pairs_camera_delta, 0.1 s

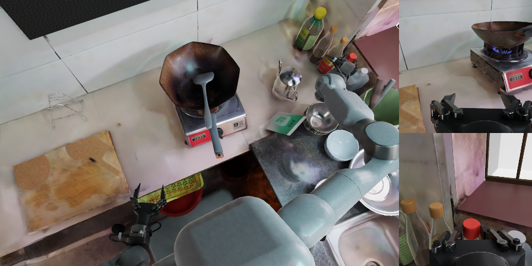R 661 -329 1278, 57 -53 62, 77 60 -20, 32. L -183 200 1120, 6 -75 66, 100 6 -2, 88. Camera 1312, 0 -33 -94

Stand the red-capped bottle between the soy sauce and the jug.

R: position x=+4 y=+0 z=+2 rotation rx=-0.1 ry=+0.1 rz=+0.0 grip=-32 | L: position x=+0 y=+0 z=+0 rotation rx=+0.1 ry=+0.0 rz=+0.0 grip=+2
